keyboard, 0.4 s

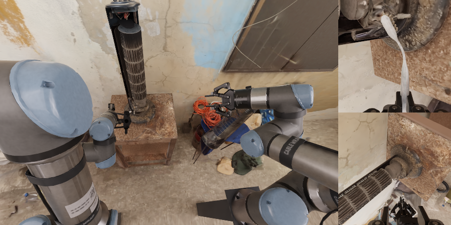R 207 502 391, -73 59 35, 17 65 -74, 40. L -254 716 441, -16 72 67, -4 67 -74, 9. Camera 1303, 6 84 54, 100 -7 0

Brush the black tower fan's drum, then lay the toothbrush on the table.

R> x1 L> a1 f17 s29 k22 q3 j3 x9
